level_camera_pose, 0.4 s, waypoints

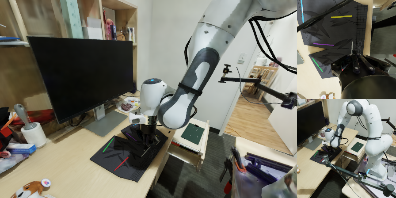R 19 480 418, 0 100 0, 81 0 -59, 1. Camera 526, 3 45 89, 100 -6 0
R505620355500600500581500441001

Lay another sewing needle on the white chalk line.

R505625356500600500581500441000
